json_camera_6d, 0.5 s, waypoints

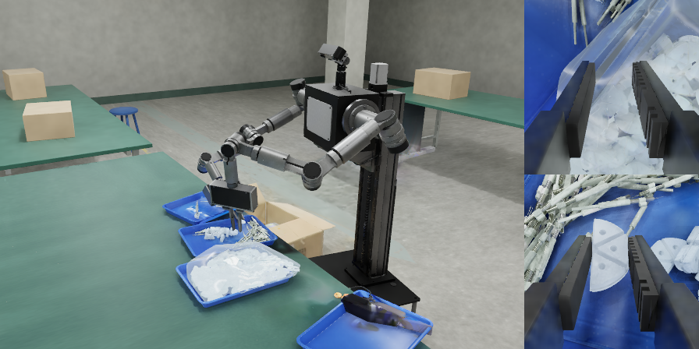R -91 177 1890, 48 80 -34, -78 22 -59, 19. L -89 189 1664, 6 87 48, 91 15 -39, 20. Camera 864, 0 -94 -34
{"right": {"position": [-0.091, 0.177, 1.890], "rotation": [0.399, -0.553, -0.732, -0.779, 0.217, -0.588], "gripper": 0.019}, "left": {"position": [-0.089, 0.189, 1.664], "rotation": [0.412, -0.462, 0.785, 0.909, 0.152, -0.388], "gripper": 0.020}}

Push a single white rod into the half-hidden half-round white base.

{"right": {"position": [-0.130, 0.097, 1.917], "rotation": [0.476, -0.610, -0.634, -0.797, 0.006, -0.603], "gripper": 0.000}, "left": {"position": [-0.102, 0.213, 1.737], "rotation": [0.421, -0.461, 0.781, 0.905, 0.155, -0.396], "gripper": 0.020}}
